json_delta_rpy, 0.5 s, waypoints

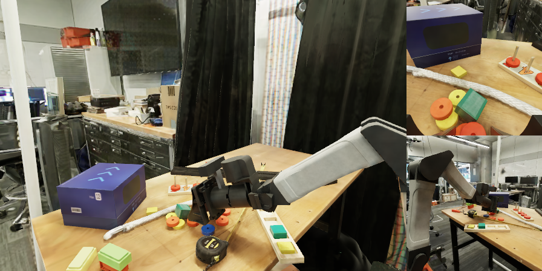R 503 110 25, 91 21 -35, 22 -97 0, 49. Camera 67 476 393, 72 -66 -23, -68 -73 -2

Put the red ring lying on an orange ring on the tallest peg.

{"arm": {"position": {"x": -1.4, "y": -0.1, "z": -1.9}, "rotation": {"roll": -0.2, "pitch": 0.4, "yaw": 0.0}, "grip": 0.67}}
